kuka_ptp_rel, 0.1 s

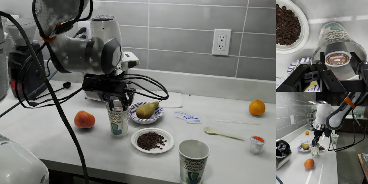R joints -12 7 13 -137 -6 157 5, 559 16 104, 23 0 -97, -2 100 -1, 47. Camera -232 -351 596, 84 31 -44, 35 -94 0

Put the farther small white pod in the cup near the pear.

PTP_REL {A1 0.03, A2 0.05, A3 -0.05, A4 0.00, A5 0.03, A6 0.05, A7 -0.03}
GRIP(6.9)
